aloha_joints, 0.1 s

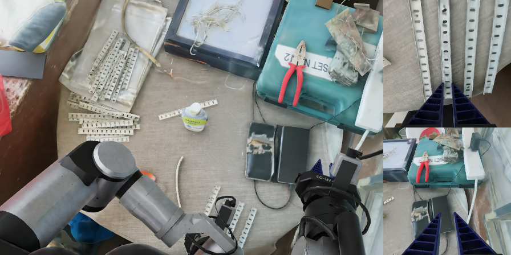R joints -5 -4 -4 -141 -9 89 -92, 409 -226 226, 77 7 -64, 9 -100 0, 24. L joints -60 6 -89 -96 42 86 -18, 152 -74 14, 12 0 -99, -2 -100 0, 15. Camera 182 -12 1037, 23 10 -97, 40 -92 0
[-1.046, 0.099, -1.561, -1.677, 0.726, 1.507, -0.316, 0.15, -0.091, -0.071, -0.073, -2.463, -0.156, 1.547, -1.610, 0.23]

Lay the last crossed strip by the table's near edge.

[-1.046, 0.101, -1.561, -1.679, 0.725, 1.506, -0.316, 0.24, -0.091, -0.071, -0.073, -2.463, -0.156, 1.547, -1.610, 0.24]
